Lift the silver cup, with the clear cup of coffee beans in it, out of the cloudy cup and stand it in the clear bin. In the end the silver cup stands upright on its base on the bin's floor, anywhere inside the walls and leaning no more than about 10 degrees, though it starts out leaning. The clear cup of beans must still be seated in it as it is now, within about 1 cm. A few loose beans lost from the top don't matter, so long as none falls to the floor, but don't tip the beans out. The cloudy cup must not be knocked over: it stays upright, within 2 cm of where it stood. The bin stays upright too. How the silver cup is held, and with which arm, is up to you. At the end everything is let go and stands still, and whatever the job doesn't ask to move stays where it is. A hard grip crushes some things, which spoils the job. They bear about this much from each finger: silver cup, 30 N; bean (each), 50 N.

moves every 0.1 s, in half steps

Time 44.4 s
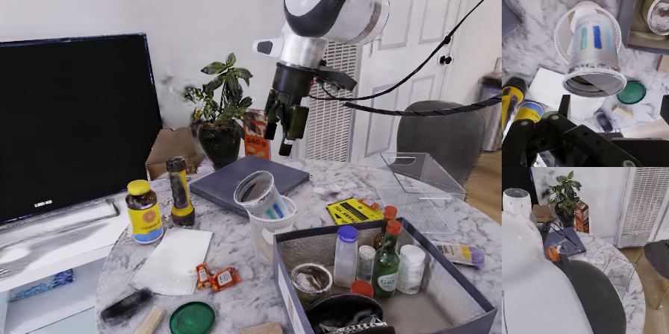C526 R509576412475597495528502404087e608475337

R492492501496496502500
R496492497496496502500
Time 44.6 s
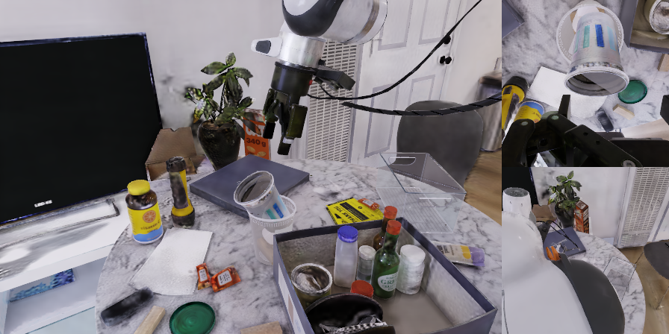C526 R508575412475597495528502404087e608476338

R498494496494496503500
R498494496494496501500
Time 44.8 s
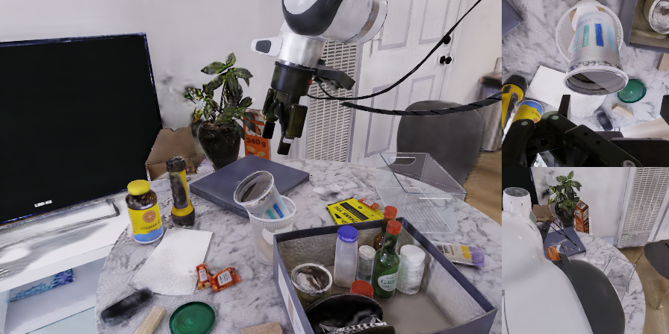C526 R508575412475597494529501404087e608476338

R498496498
hold
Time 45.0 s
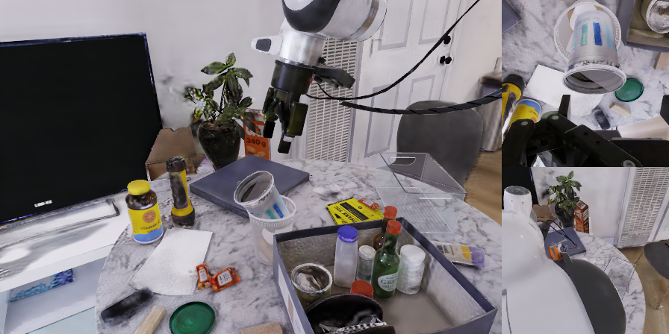C526 R508574412475596492529500404087e608476338

hold
hold
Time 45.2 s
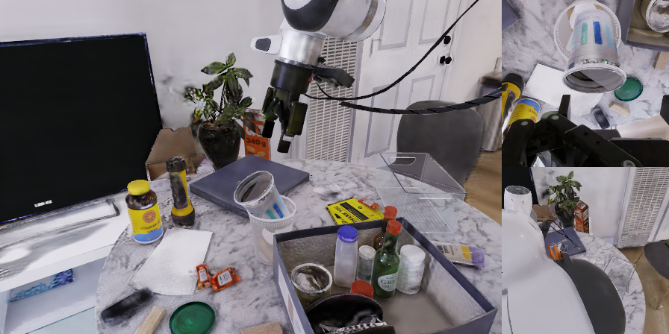C526 R508574412475596492530500405087e608476338

hold
hold
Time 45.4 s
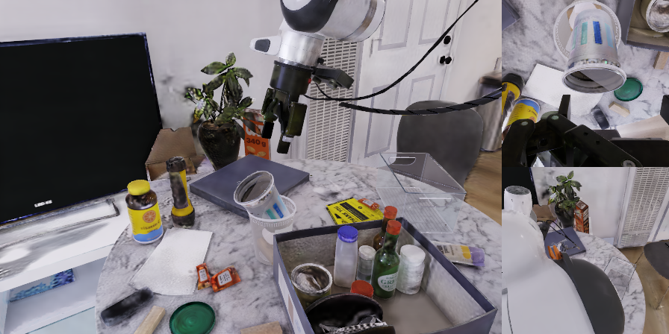C526 R508575412475596492530499405087e607476338

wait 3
R500504502500500502500
R500510502498500504500
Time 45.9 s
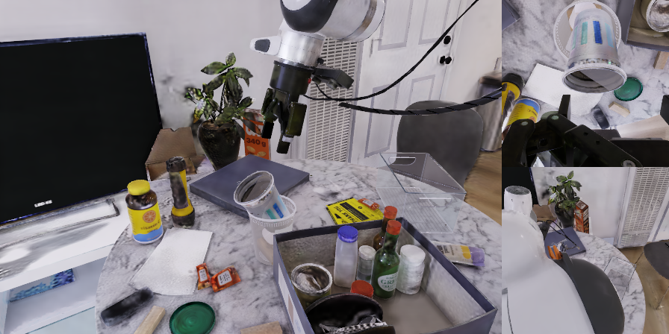C526 R508575412475596491530499405087e607476339

R497530510497502510500
R494550517494502515500
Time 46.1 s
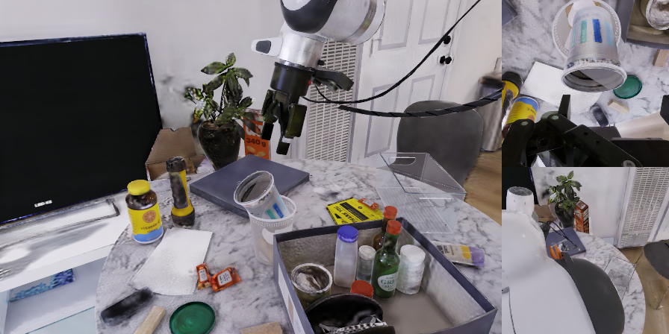C526 R507576412472596489530498405087e607477340

R495570523494502519500
R499582524496502519500
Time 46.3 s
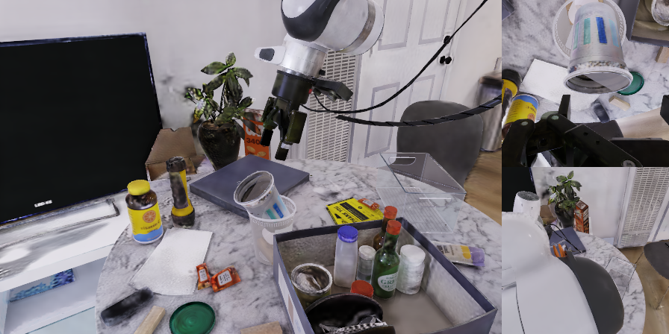C526 R507581414468594487530497405087e606479342

R506588517498502516500
R511586511500502516500
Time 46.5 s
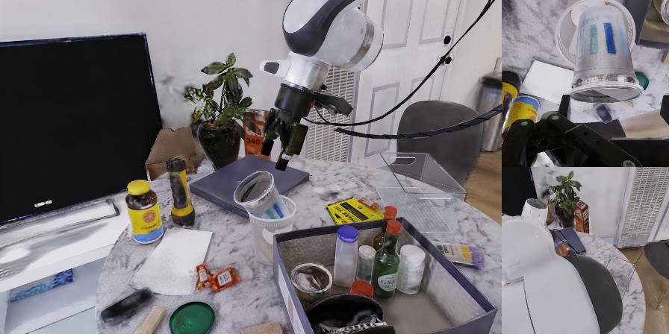C526 R507587415464592485530496405087e606481345

R510578503501502512500
R508570499501502510500
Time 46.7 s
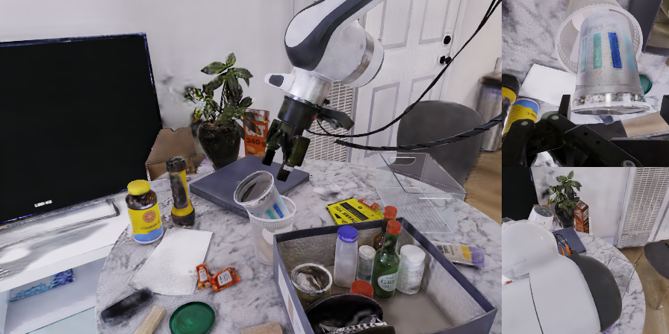C526 R507593416461591484530496405087e605483347

R502558496503502506500
R493550495504502503500
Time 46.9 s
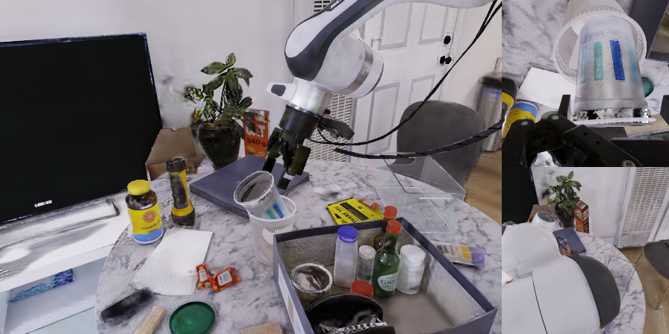C526 R507598415460590483530496405087e604485348

R487544493
R483542494
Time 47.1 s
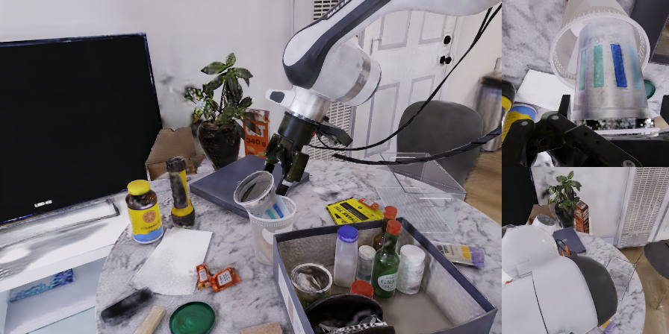C526 R506601415459590483530496405087e603486349

R483540496
R482540498
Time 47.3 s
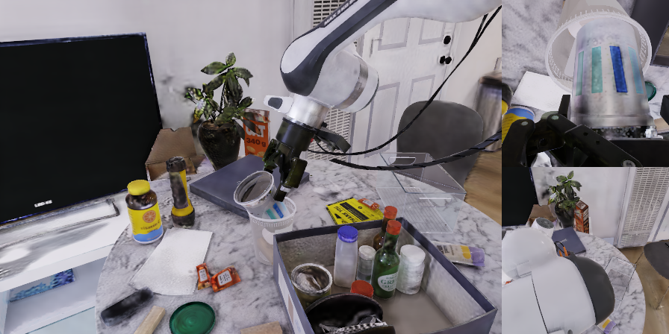C526 R505604413459590483530496405087e602487349

R484530502
R487524506
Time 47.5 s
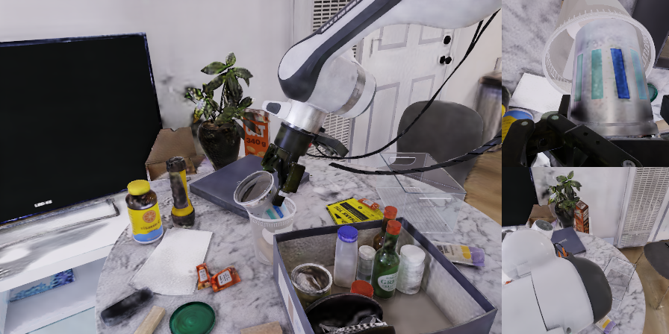C526 R504606413459590483530496405087e602489350

R491514507506502501500
R493508507506502501500
